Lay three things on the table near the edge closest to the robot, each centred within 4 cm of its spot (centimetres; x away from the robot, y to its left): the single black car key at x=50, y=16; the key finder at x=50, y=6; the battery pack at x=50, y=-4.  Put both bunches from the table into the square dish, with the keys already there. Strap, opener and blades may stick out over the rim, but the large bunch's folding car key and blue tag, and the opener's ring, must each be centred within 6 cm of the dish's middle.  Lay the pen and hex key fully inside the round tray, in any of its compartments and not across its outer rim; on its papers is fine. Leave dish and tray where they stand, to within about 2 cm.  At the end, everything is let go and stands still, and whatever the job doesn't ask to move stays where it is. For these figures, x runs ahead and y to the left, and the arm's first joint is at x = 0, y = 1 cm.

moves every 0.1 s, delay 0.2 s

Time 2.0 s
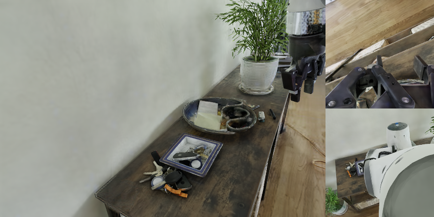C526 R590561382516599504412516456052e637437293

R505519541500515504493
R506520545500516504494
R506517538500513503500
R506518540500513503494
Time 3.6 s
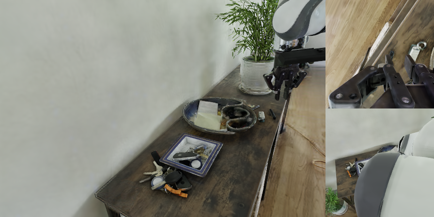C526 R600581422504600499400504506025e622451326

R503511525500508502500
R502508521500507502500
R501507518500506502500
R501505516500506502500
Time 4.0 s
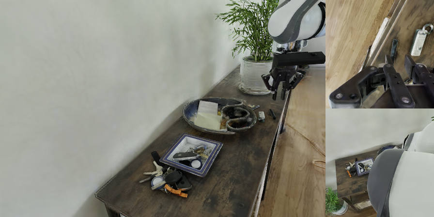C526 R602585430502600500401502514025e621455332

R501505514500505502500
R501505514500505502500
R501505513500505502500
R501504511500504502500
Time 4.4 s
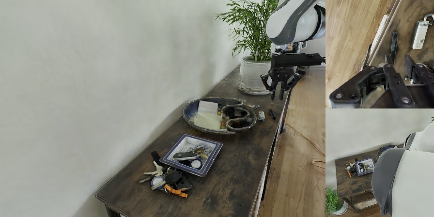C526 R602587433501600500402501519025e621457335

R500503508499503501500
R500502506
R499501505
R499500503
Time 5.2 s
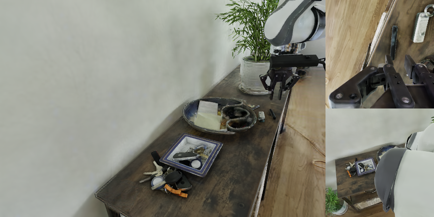C526 R602588436501600501402500522025e620459337

hold
R499500498
hold
hold
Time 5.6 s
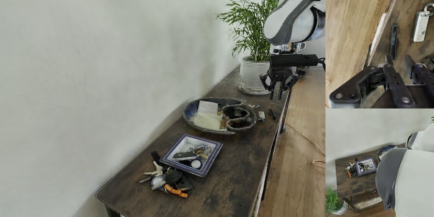C526 R603588436500600499403500522025e620460337

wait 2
R499510497
R497521494500499500500
R497528494
R498531495501498500500
R500529499503498500500
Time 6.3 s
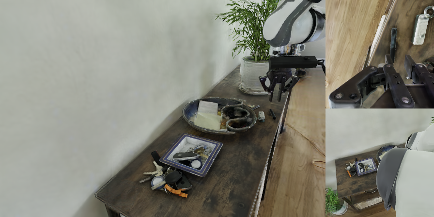C526 R602590435500600498402501522025e620460338

R501525501503498501500
R501516502503499501500
R501513502503498501500
R501510503503498501500
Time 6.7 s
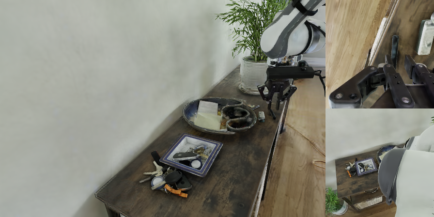C526 R601599434500600497403501522025e619464341

R501508503503498501500
R501508503503498500500
R501508503503497500500
R501509503503497500500
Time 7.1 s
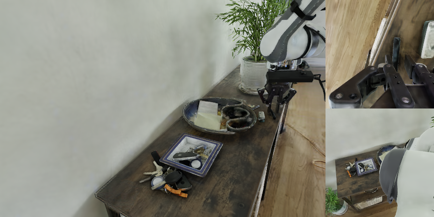C526 R601601433500600497403501523025e618465342

R501509504503497500500
R501509504503498500500
R501509504503498501500
R500507505503498501500
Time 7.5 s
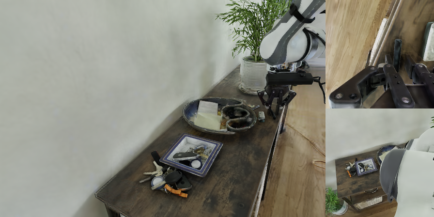C526 R601603433501600497403501523025e618466343

R500505505503497501500
R501503505503497500500
R501503505503497500500
R501503505503497500500
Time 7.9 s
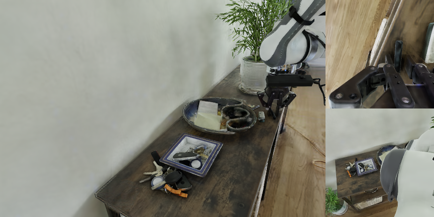C526 R601604433500600497403501523025e618467343

R501503505503497500500
R501503504503498500500
R501503502
R501503499
R501503498
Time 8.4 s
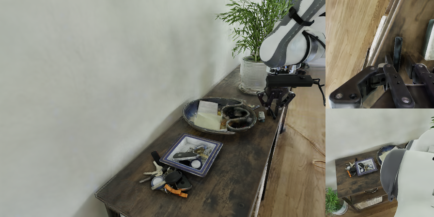C526 R601604435500600499402500521025e618467343

R501503497
R501503497
R501503497
R501503497
R501503497
R501503497
R501500497
R501498497
R501498497500500500475
R501498497500500500475
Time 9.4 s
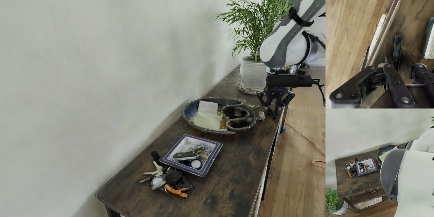C526 R601604435500600500402500520025e618467343

R501498496500500500477
R502499496499500500487
R502498496499500500491
R502498496499500500491
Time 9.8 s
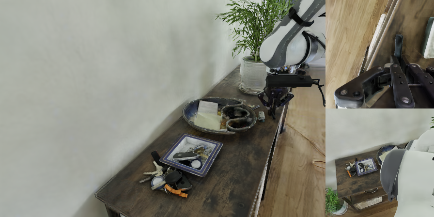C526 R601604435500600500402500520009e618467343

R502498496499500500491
R502498496
R502498496
R502498496
R501498497
R501492498
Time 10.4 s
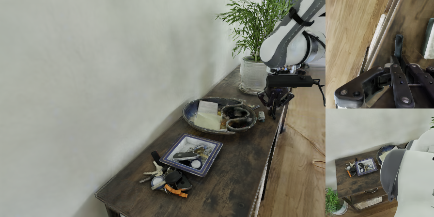C526 R601604435500600500402500520009e618467343

R500486499
R498477501
R496469502
R494459502
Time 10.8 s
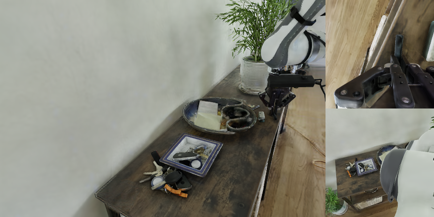C526 R602604434500600500402500521009e618466342

R493452502
R493451501
R494453501
R496467501
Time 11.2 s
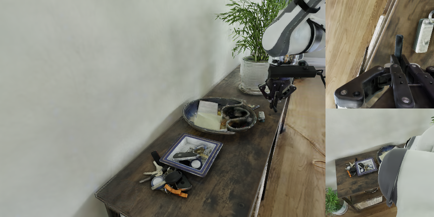C526 R601595434498600499402498520009e620462339

R498480501501501497491
R500490501500501497491
R500495501500501497491
R500495502500501497491
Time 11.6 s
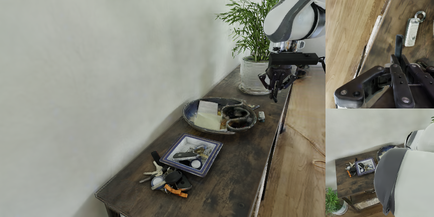C526 R599586434497600499402497519009e621458335

R500494503501501497491
R499494503501502497491
R499495503
R499496502
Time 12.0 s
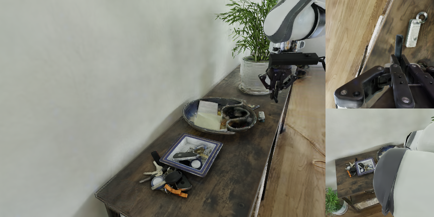C526 R600585434499600500402499520010e621458335

R500498503
R500499503
R500500502
R500501501
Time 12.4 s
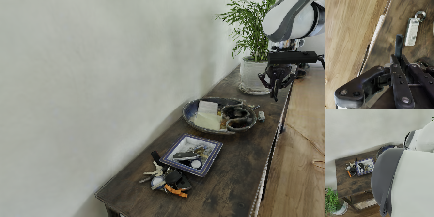C526 R599584434500600500402500521010e620457334

R500502501
R500502501
R500502501
R500502501
R500502501
R500502501
R500502501
R486502503500501500491
R473502504500503500491
R459502505500504501491
R450502506500505501491
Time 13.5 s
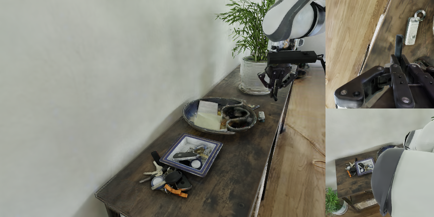C526 R598584435500600500402500522010e620458335

R447503507499506500491
R461503506499505500491
R462503508500505500491
R461503508500505501491
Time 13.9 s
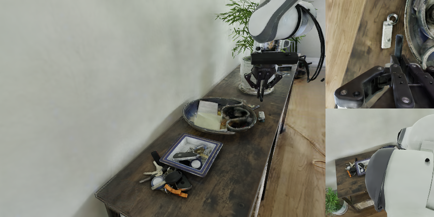C526 R585584435500600500404500526010e615460336

R456502509500506501491
R464502507500504501491
R461503507500505501491
R458503507499505501491
